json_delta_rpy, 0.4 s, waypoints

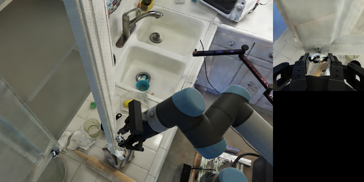R 450 58 519, 59 23 -77, 36 -93 0, 32. Camera 327 313 1263, 15 -50 -85, -96 -29 0

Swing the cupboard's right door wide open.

{"arm": {"position": {"x": -31.2, "y": -17.7, "z": 0.0}, "rotation": {"roll": 0.2, "pitch": -0.3, "yaw": 6.0}, "grip": 0.00}}
